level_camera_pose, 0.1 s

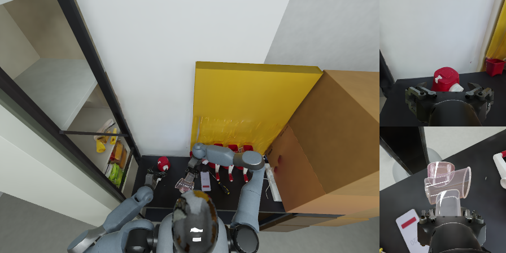R 35 1187 467, -18 94 -29, -86 -1 52, 58. L -197 1159 550, 15 50 86, 98 0 -17, 103. Camera 1275, 2 77 64, 100 -3 0
R509797367482594471414499552058 L451790388515550586598500483103

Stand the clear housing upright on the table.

R509792367491597479408500538017 L451790388515550585598500483103
